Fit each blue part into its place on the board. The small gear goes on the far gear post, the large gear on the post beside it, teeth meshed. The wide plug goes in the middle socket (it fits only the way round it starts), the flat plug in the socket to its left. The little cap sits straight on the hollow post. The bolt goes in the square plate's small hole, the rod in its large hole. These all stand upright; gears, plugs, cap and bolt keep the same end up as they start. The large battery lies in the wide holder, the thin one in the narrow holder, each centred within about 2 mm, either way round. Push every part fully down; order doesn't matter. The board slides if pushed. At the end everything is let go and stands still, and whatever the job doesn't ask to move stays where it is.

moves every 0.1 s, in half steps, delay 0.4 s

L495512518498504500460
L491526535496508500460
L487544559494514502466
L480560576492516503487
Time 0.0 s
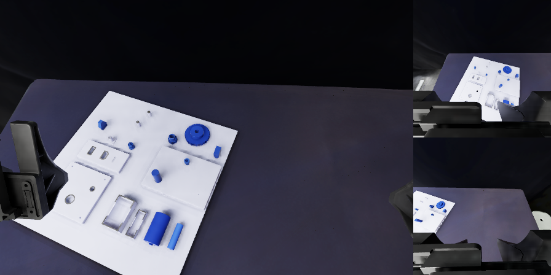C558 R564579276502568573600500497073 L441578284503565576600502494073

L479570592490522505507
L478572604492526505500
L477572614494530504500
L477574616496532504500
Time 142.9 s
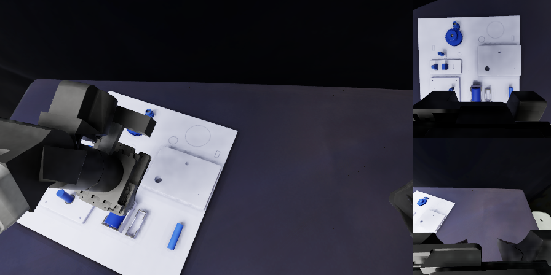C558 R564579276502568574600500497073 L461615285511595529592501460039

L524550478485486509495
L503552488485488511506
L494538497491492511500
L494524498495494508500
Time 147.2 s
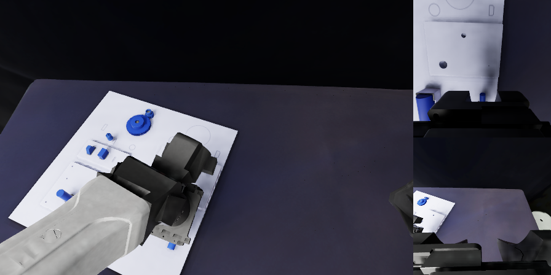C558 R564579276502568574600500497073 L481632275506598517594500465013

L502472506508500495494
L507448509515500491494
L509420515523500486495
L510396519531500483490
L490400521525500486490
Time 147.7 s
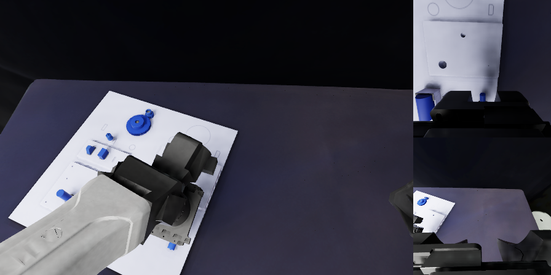C558 R564579276502568574600500497073 L481632275506598516594500465011

L468416521517500493490
L424448522498502504490
L388468523485504513490
L387492515477506516490
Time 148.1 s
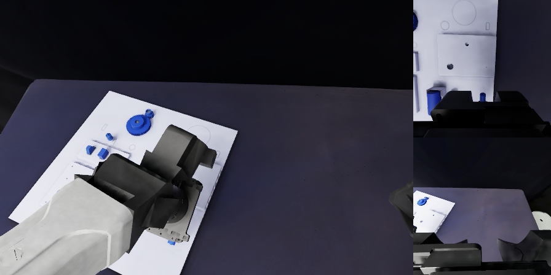C558 R564579276502568574600500497073 L482622277512596526593498464011

L402518502469508519490
L440546481467510517490
L470556472469510513490
L486546477477508508490
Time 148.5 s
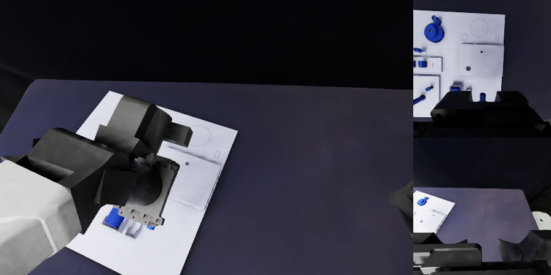C558 R564579276502568574600500497073 L471615282511596526594499466011

L493536487484504505490
L498524494490502503490
L500514500
L500506502
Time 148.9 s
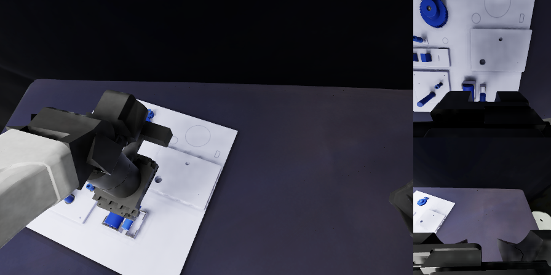C558 R564579276502568574600500497073 L461623281503600507593500463011

L500500504
L500498504
L500498504
L500498504
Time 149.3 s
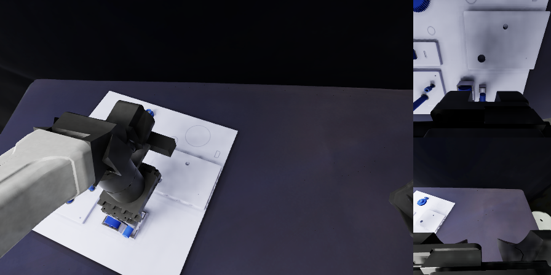C558 R564579276502568574600500497073 L460627279501600502593500462011

L500498504
L500498504
L500498504
L500498504
L500498504
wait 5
L500502500498500500490
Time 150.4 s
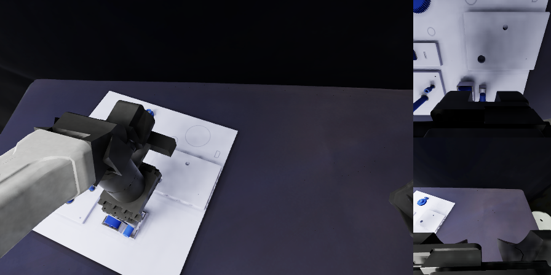C558 R564579276502568574600500497073 L460627279501600503593500462011

L500508498496502502490
L500510500
L500512500
L498514502
L500516506
L503516510
L505514514
L503510514
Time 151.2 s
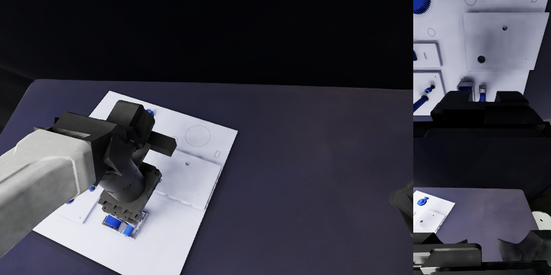C558 R564579276502568574600500497073 L460627280502600503592500462011

L503510514
L503512508502500500490
L500516502504500498490
L498518496510500495490
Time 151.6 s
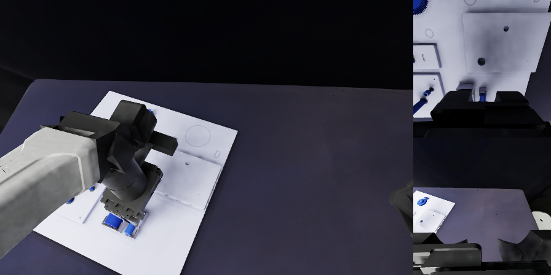C558 R564579276502568574600500497073 L461628281501600502592500462011

L497520492515500493490
L499524490515500493490
L499528490511500493490
L499534488506500496490
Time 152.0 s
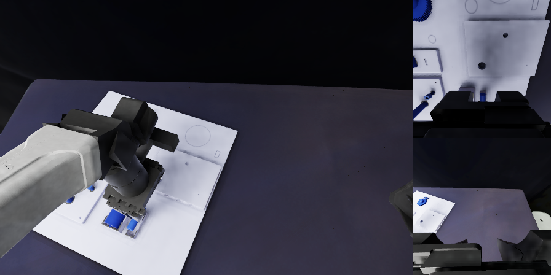C558 R564579276502568574600500497073 L461629283502600506592500461011

L499538488
L500500500500500500490
L500500500500500500490
hold
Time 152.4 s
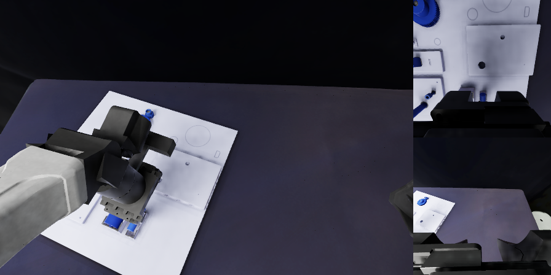C558 R564579276502568574600500497073 L461629283506599516592501461011

hold
L500488500
L500476500
L498456494490500503490
L495442486482500505490
L492462477473500510490
L489500463463500513490
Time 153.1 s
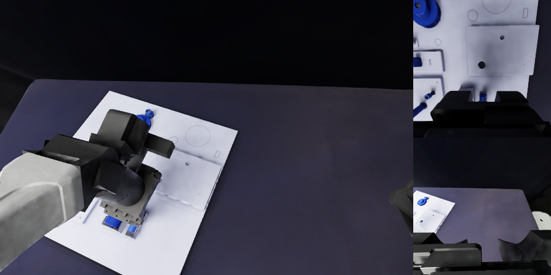C558 R564579276502568574600500497073 L461629283506598517592501461011

L486538453463500513490
L484552455469498511490
L487538469481498508490
L490530479488498505490
